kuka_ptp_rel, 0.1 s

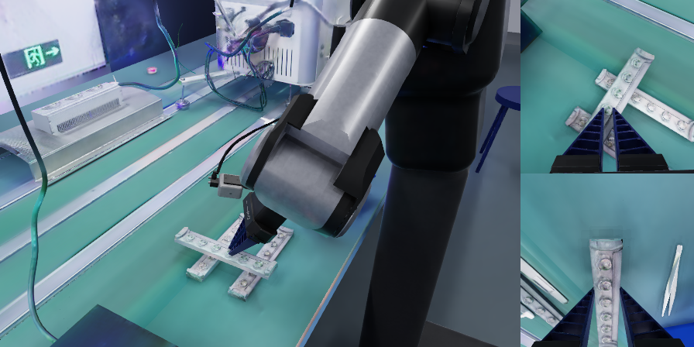R joints -30 -84 60 -119 -61 54 84, 232 -321 41, 0 0 -100, -84 55 0, 39. L joints -14 60 -67 -137 -11 95 -24, 236 294 58, 53 35 -78, 55 -84 0, 15. Camera -112 823 614, 41 -75 -52, -88 -48 0

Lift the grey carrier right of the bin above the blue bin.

R: PTP_REL {A1 0.11, A2 0.04, A3 0.12, A4 0.10, A5 -0.08, A6 0.01, A7 -0.08}
R: GRIP(0.0)
L: PTP_REL {A1 0.39, A2 -0.09, A3 -0.24, A4 1.09, A5 -0.68, A6 -1.20, A7 -0.55}
L: GRIP(0.0)
